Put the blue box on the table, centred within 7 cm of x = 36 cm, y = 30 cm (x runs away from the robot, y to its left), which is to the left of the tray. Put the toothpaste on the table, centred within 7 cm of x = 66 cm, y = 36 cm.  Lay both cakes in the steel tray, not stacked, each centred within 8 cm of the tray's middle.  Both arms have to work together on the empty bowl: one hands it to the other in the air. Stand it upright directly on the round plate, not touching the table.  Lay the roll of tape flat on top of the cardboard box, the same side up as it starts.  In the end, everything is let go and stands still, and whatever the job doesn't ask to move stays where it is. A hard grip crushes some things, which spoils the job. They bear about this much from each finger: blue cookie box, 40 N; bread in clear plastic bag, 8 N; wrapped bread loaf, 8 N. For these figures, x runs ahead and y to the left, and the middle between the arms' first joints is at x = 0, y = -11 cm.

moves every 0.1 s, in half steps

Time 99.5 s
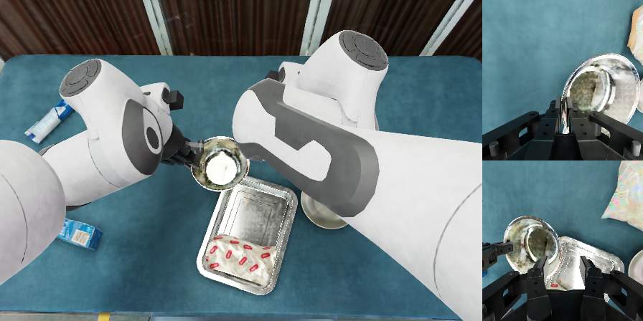C568 R505663318466594500594534501040e551542221 L471677317533595499595467499006e440544226

R503498484 L523492487500494496494
R504498490 L519492489500494496494
R504498498 L512492491500494496494
L508494490500494498494
L506494490500494498494
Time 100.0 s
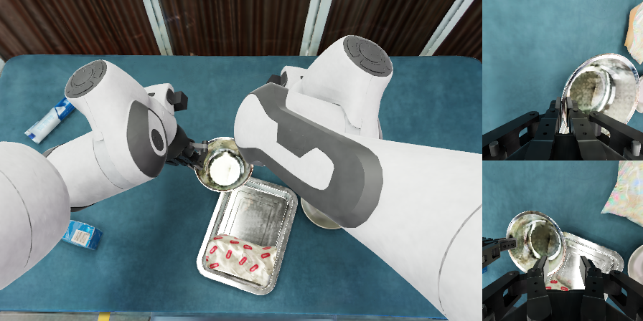C568 R506663316466594500594534502040e551542219 L472677317533594499594467499006e440544226

L506494490500494498494
R498502504 L506494490500494498494
R496502504 L506494492500494498494
R496502504 L504494494
R498502504 L502496496
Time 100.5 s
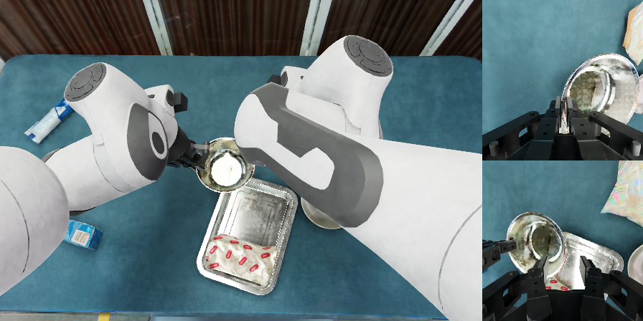C568 R506663316466594499594534502040e551542219 L473676316534594500594466502006e440544225

R498502504
R498502504
R498502504
R498502504
R498502504
R498500504
hold
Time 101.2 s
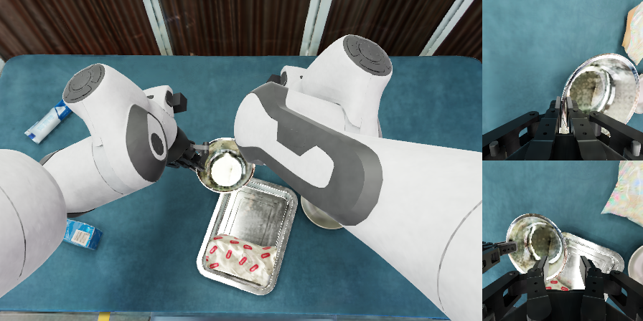C568 R506663316466594499594534502040e551542219 L473675315534594500594466502006e440544224

hold
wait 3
R494522498
R490538498
R488542499
R486546501
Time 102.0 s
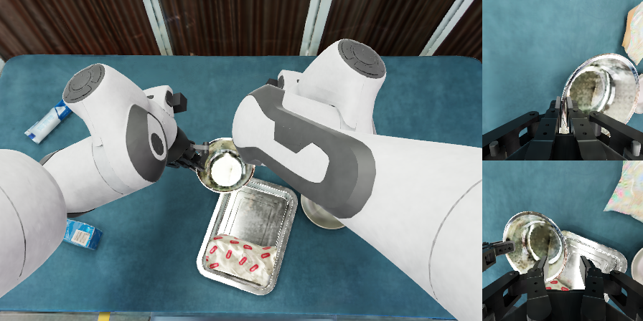C568 R505667315465594497594535501040e551542222 L473675315534594500594466502006e440544224

R488542505
R488538507
R490532508
R490524508
R490522508506502498500
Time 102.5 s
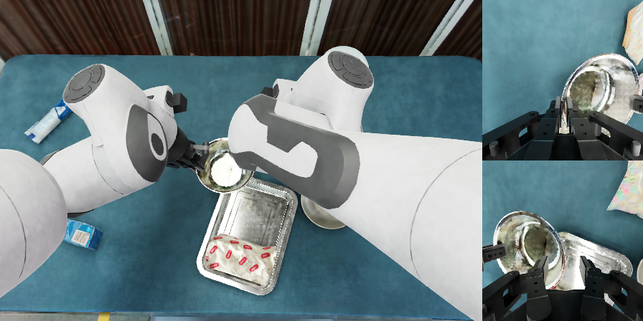C568 R503672315466594496594535501040e551544227 L473676315534594500594466503006e440544225

R490520508506502498500
R490520508506502500500
R490520508506502500500
R492516508506502500500
R492510508506500500500
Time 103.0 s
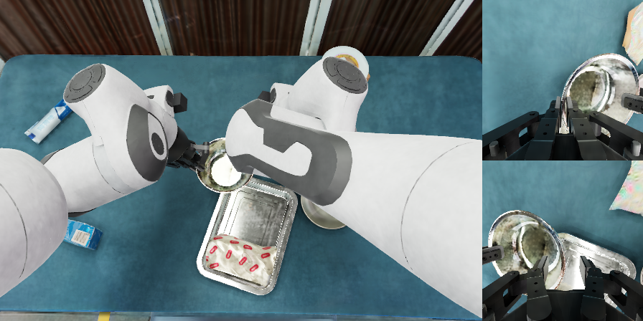C568 R503675315466594496594534501040e550545229 L473676315534594500594466502006e440544225

R494506508506500500460
R494504510508500500460
R496502510508500500464
R496502510508500500473
R496502506506500500482
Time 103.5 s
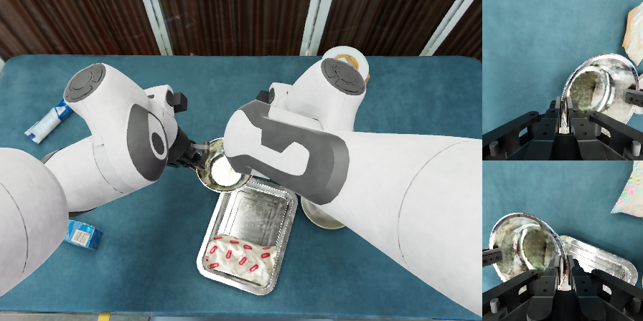C568 R502676316465594498594535502007e550545229 L473676316534594500594466503006e440544225

R498504502504500498491
R500502500502502498494
R500502498500502500494
R500500498500502500494
hold
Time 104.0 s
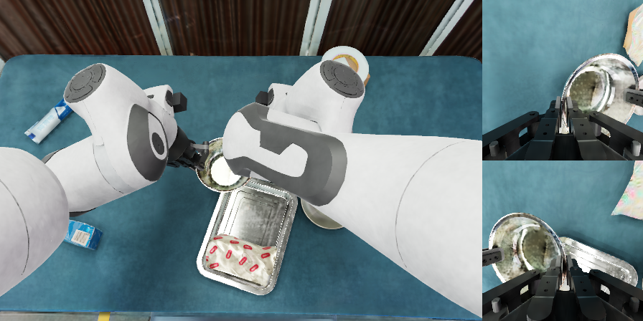C568 R502676316466594499594534502006e550545229 L473676316534594501594466503006e440544225

L502498498
L502498498
L502498498
L502498498
L502498498
L502498498
L502498498500502498536
L502498498500502498536
L502498498500502498535
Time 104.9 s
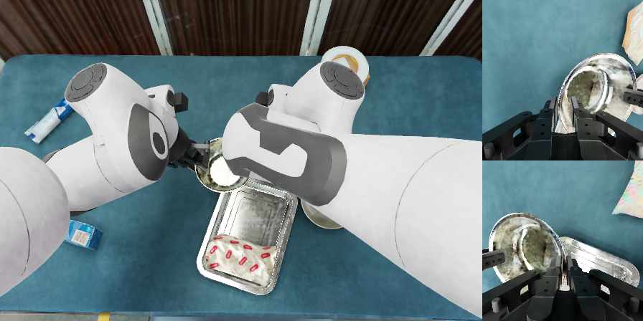C568 R501676316465594499594535501006e550545229 L474676316534594500594466502022e440544225

L498500498500500500525
R504498500 L484476497500500500515
R504498500 L476454499502500500506
R504498500 L466432499
R504498500 L458418498
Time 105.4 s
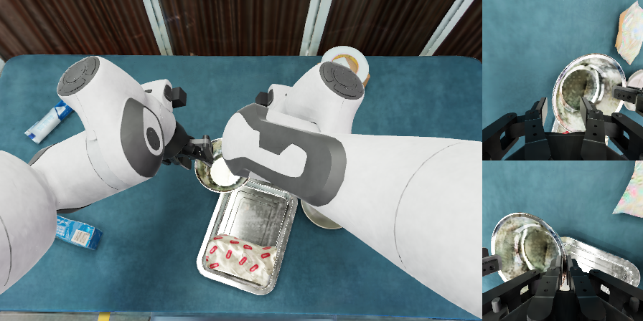C568 R501676316465594499594535501005e550545229 L473670316535594501594465501042e438543222

R526502497 L460432496
R548506492 L464450494
R573510487 L470468493498496504500
R589510482 L472480493496496506500
R595510478 L472484493496496506500
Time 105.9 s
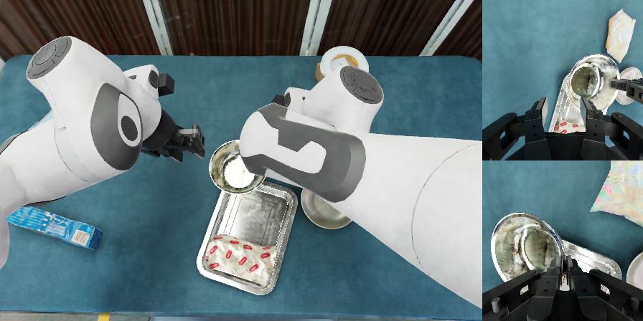C568 R511678315466594499594534500005e552545229 L471661316537593501593463500042e435541216

R593508476 L472484495496496506500
R591506474 L490500508496498500500
R587504472 L509516518496502492500
R587504472 L529534531497504486500
R585504472 L542550544495508480500
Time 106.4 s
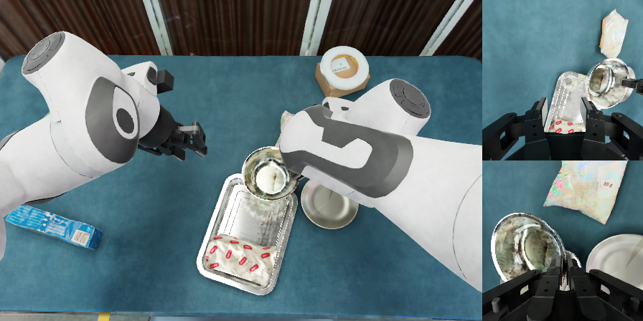C568 R528681313467594500594533499005e555544227 L473660317542591500591458500042e436541217

R585504470498494502495 L552562552495510478500
R583502470498494504495 L558566557495512478500
R583502470498494504495 L559568559495514476500
R583502470498494504495 L559566561497514476500
R583502472498494504495 L555566562497514474500
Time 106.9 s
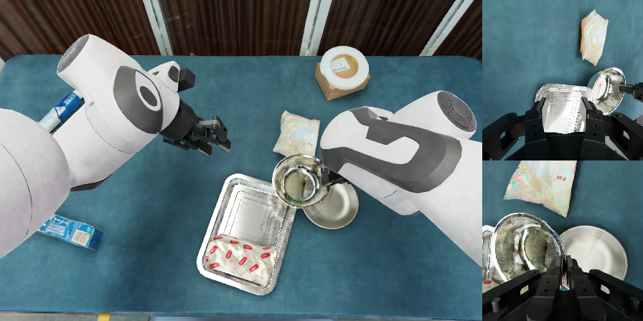C568 R545684309468595501595532499005e559543226 L485668324555583494583444494042e441547232

R583504472498494504495 L553564562497512474500
R583506472498492504495 L553564562497512474500
R583510472498492504495 L553564562497512474500
R565528475498492504495 L555566560497514474495
R547546478496492504495 L555566560497514472495
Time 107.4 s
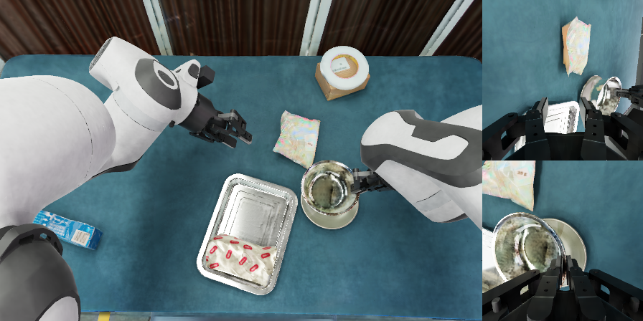C568 R561686306467594502594533499005e562544226 L497677331568573488572431489039e445557247

R523554483496492504495 L555566560495512472500
R508556492496492504495 L555566562495512472500
R502542500500494502495 L551564560497510474500
R500528506502494502495 L547562558497510474500
R500514510 L530548545499506482500
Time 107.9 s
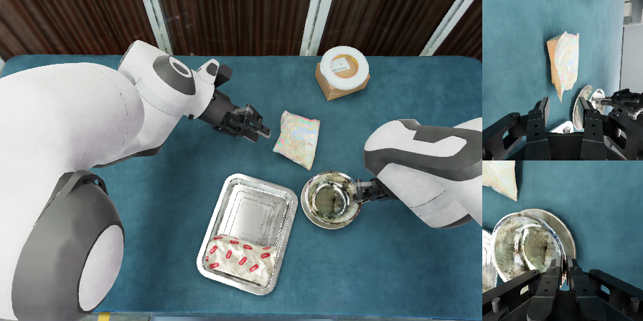C568 R563693303467594499594533499005e564546230 L508685339577561481559421487037e446570260

R499508512 L513534533499504488500
R499508512 L499522522500502494500
R499508512 L493512516
R500508510500496502531 L491508512
R500508508500498502531 L490510508
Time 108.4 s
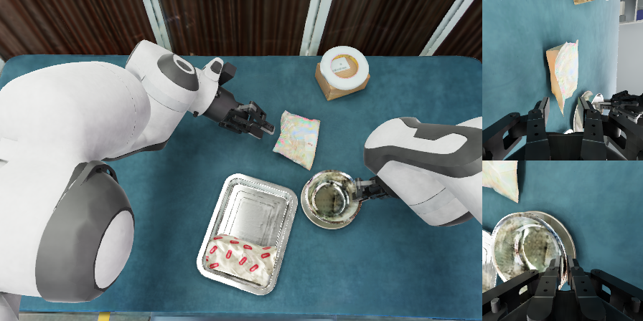C568 R563694304466594499594534501012e565546231 L510687342579558480556419486037e446575264

R500506504500500502528 L490512504
R500504500500500500520 L492512502
R506482498498500500511 L496510500
R512462499 L500504498
R518442497
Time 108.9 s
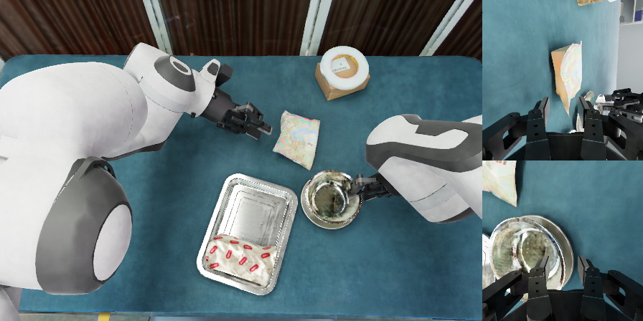C568 R564694306466594500594534501036e565546232 L509689343579557480556418486037e445576265

R518430493
R519426487
R515432483
R511446480
R509454478
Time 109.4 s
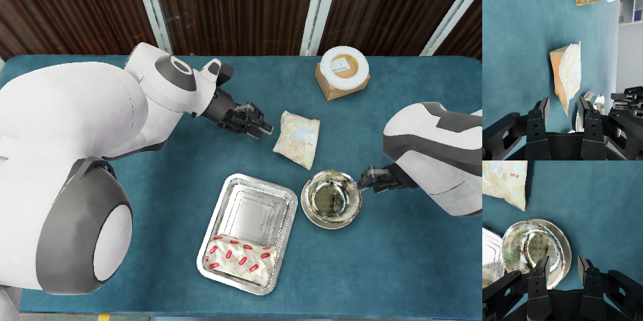C568 R567685307465594501594535503036e564544226 L509689343580557480555418486037e445576265

R507462476494502500500
R509464476494502500500
R509464476494502500500
R509464476492502498500
R509462476492502498500
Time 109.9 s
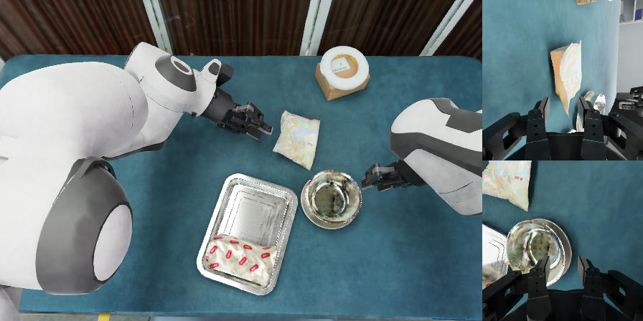C568 R568681307465594502594535503036e563543224 L509689343579557479556418486037e445576265

R507468478492502498500
R505472478494502500500
R505478478492502500500
R505482478492502500500
R505484478492502500500
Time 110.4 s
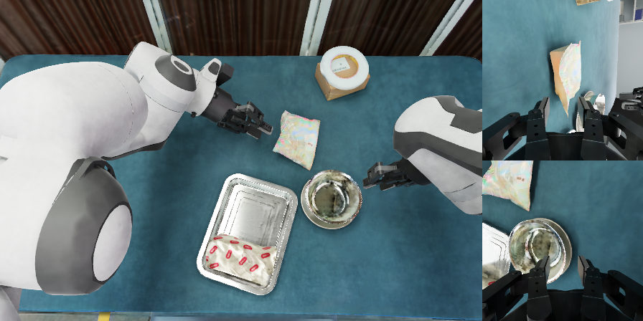C568 R568680307465594501594535503036e563542222 L509689343579558480556418485037e445576265

R505484480494502498500
R503484482
R501488488
R498494490
R496500490
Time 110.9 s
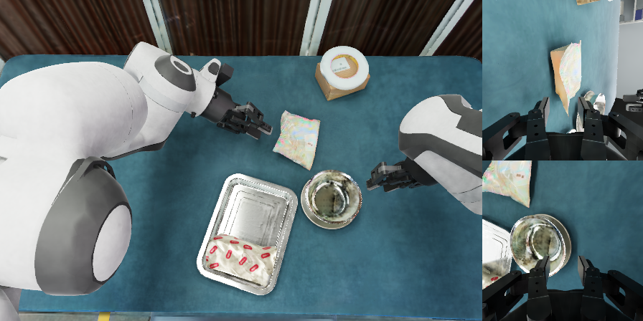C568 R569677305466594499594534502036e562542220 L509689342579558480556418486037e445576265

R496504492
R496504496
R498504500
R500502504
R502502504
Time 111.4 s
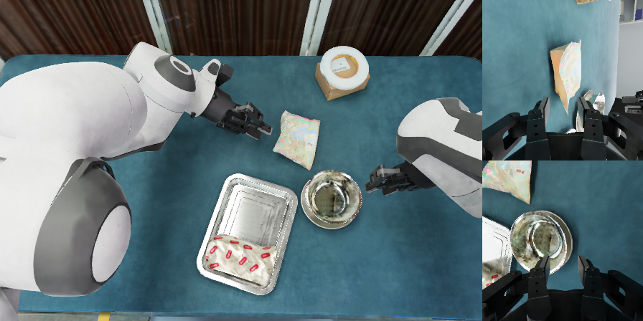C568 R568677304466594499594534502036e562542219 L509689342579558480556418486037e445576264

R502502504
R502502504
R502502506 L514508501
R502502506 L524516497
R502502506 L534522495
R502502504 L540530496
L532526501
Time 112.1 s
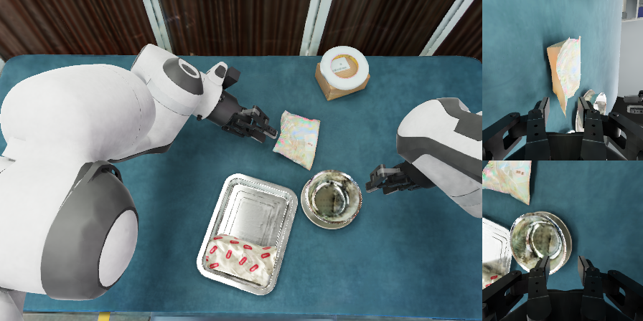C568 R569677304466594499594534502036e562542219 L513690340578559478557419485037e447576264

L532528505
L530526507
L530526509500496496500
L528522511500496494500
L527520513500494494500
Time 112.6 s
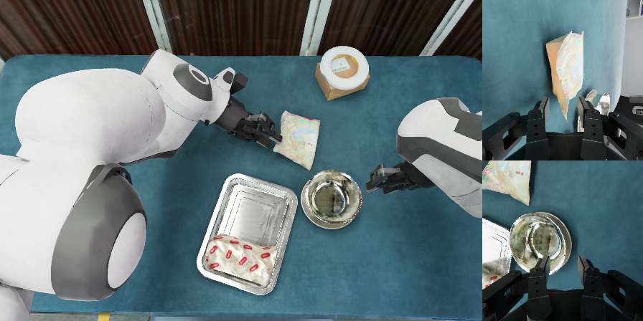C568 R569677304466594499594534502036e562542219 L516693338577559477557420485037e449577265

L527520515500494494500
L527520515502494494500
L529520515502496494500
L529520515502496494500
L525516517502496494500
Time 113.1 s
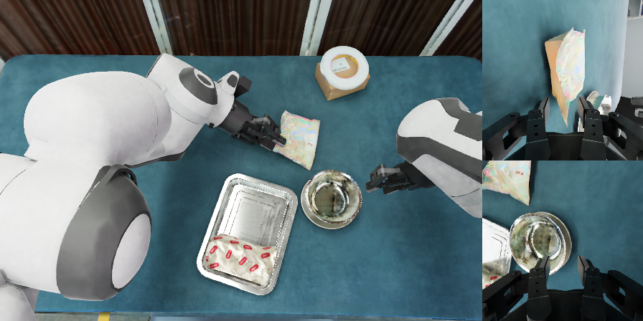C568 R569678304466594499594534502036e562542219 L518695337577559477558420486037e449578265

L521514521502496494500
L517512523502496494500
L515510523502496494500
L515510523502496494500
L515510523502496494500
L513510521502496494500
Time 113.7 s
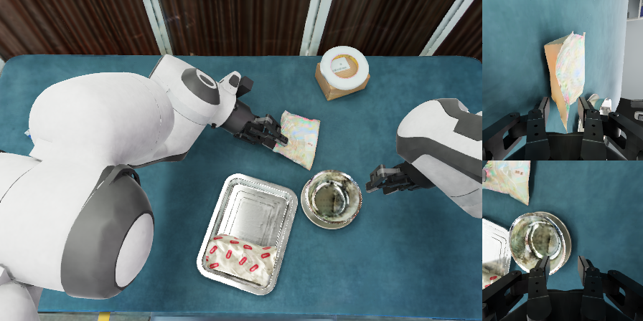C568 R569678304466594499594534502036e562542219 L519695339578559478557419486037e450579265

L509508514
L506504508
hold
L496496502
L494494500
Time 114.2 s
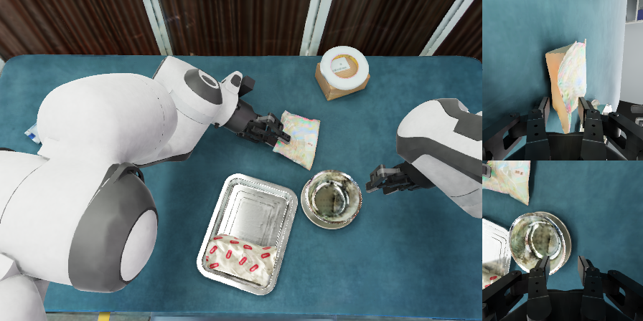C568 R569678304466594499594534502036e562542219 L521697340579558479556418486037e450581267

L496496498
L498496496
L500496494
L500498494
L498498494
